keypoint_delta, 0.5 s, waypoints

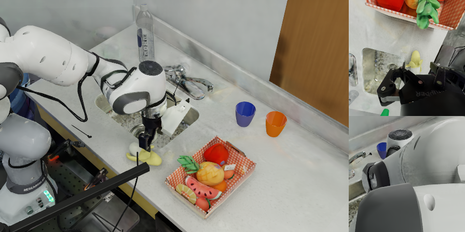R -68 1168 902, 1 100 0, -47 0 -88, 80. Camera 1288, 0 75 66, 100 0 0

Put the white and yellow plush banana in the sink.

R499598496496501494499500503
